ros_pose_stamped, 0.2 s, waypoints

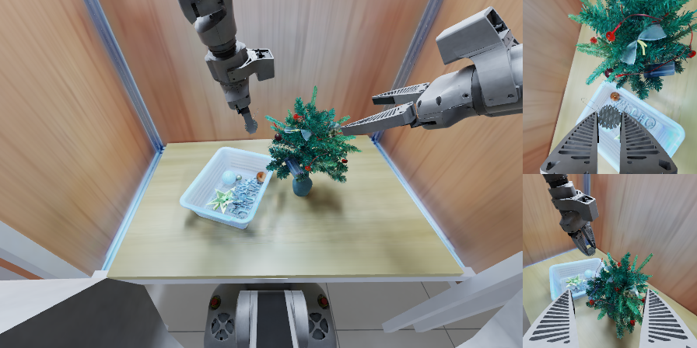R 291 -188 451, 63 52 -57, 71 -69 14, 119. L 442 63 337, 32 -16 -93, -92 -27 -27, 39. Base. Head 0 45. Camera -114 27 679, 71 0 -71, 0 -100 -1
right_pose: {position: {x: 0.2914, y: -0.1876, z: 0.4510}, orientation: {x: -0.805, y: -0.374, z: -0.446, w: 0.117}}
right_gripper: {position: 0.1189}
left_pose: {position: {x: 0.4424, y: 0.0629, z: 0.3372}, orientation: {x: -0.776, y: 0.603, z: -0.180, w: 0.037}}
left_gripper: {position: 0.0385}
base: {forward: 0.0000, left: 0.0000, turn_left: 0.000}
head: {pan: -0.001, tilt: 0.778}

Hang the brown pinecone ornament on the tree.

right_pose: {position: {x: 0.2917, y: -0.1884, z: 0.4510}, orientation: {x: -0.805, y: -0.370, z: -0.449, w: 0.119}}
left_pose: {position: {x: 0.4498, y: 0.0176, z: 0.3762}, orientation: {x: -0.691, y: 0.702, z: -0.165, w: 0.059}}
left_gripper: {position: 0.0285}
base: {forward: -0.0005, left: 0.0005, turn_left: 0.000}
head: {pan: 0.000, tilt: 0.774}
